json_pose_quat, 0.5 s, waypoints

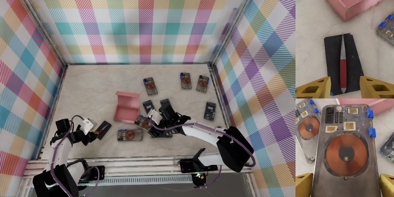R 222 -70 78, 26 56 -79, 84 -54 -11, 72. L 216 266 67, 47 -52 -71, -73 -68 2, 32. Camera -123 7 965, 51 -6 -86, -8 -100 2
{"right": {"position": [0.222, -0.070, 0.078], "rotation": [0.201, -0.838, -0.437, -0.258], "gripper": 0.072}, "left": {"position": [0.216, 0.266, 0.067], "rotation": [0.160, 0.849, -0.366, 0.345], "gripper": 0.032}}

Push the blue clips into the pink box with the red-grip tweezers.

{"right": {"position": [0.246, -0.009, 0.108], "rotation": [0.229, -0.800, -0.463, -0.306], "gripper": 0.055}, "left": {"rotation": [0.159, 0.849, -0.367, 0.346]}}
